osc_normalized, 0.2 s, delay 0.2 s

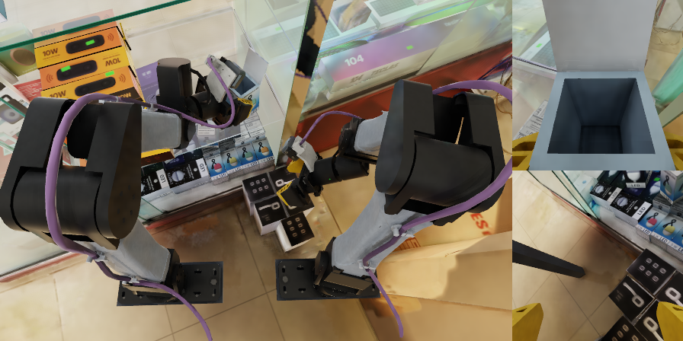R 224 -95 463, 4 75 -66, 84 -38 -39, 83. L 405 16 557, 57 -68 -46, -76 -65 1, 57. Camera 8 -5 1116, 35 -2 -94, -3 -100 1

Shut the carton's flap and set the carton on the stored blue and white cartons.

[0.016, -0.017, -0.014, -0.003, 0.003, -0.007, -0.84, -0.315, -0.054, -0.003, 0.000, -0.164, -0.139, -0.16]
